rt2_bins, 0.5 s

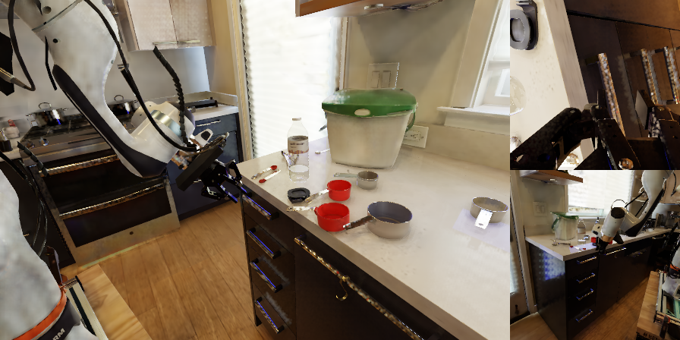R 492 21 6, 47 -43 -77, -65 43 -63, 34. Camera 80 -479 372, 64 65 -41, 69 -72 -8

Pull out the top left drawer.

0 142 158 110 105 120 148 156
